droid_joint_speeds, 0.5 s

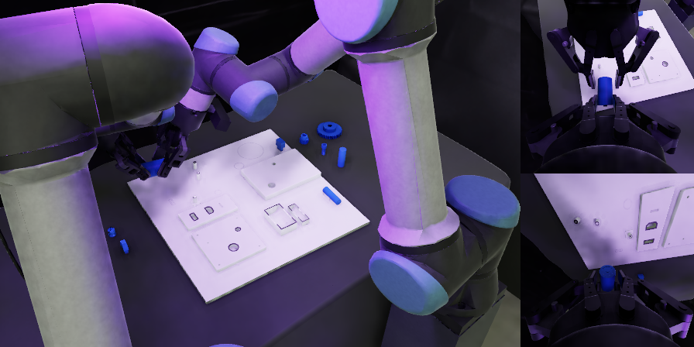R joints -177 -69 116 -148 -63 114, 554 18 94, 16 46 -88, -95 33 0, 44. L joints -200 -63 103 -131 -119 89, 569 61 96, -15 -46 -88, -95 33 -1, 30. Camera -272 427 835, 59 -48 -65, -63 -77 0

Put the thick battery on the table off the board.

[-0.03, -0.09, 0.00, 0.10, 0.00, -0.03, 0.51, 0.00, 0.00, 0.01, 0.00, 0.00, 0.00, 1.00]
